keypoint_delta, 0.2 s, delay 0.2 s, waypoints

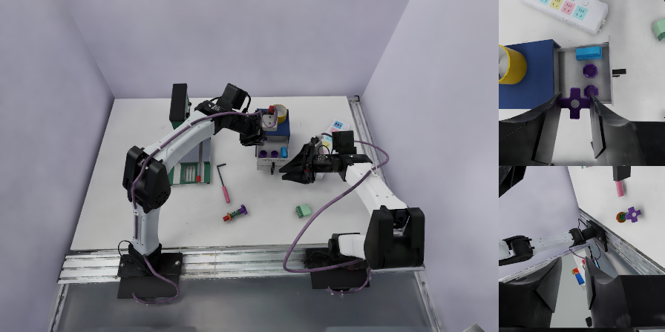R 119 749 420, -90 38 21, 32 91 -26, 30. L 51 746 551, 80 59 8, -7 23 -97, 37. Camera 954, 1 86 51, 100 -1 0

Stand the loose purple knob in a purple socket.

R500500499498495502501503499 L510526512493500515486526443
